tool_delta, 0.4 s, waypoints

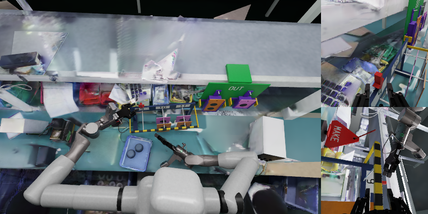R -6 1018 245, -81 -22 54, 3 -94 -34, 33. L -134 911 386, 80 21 57, 58 1 -82, 33. Camera 1222, 2 92 39, 100 -2 0

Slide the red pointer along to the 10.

R501501499500500500501 L499501531500499500501
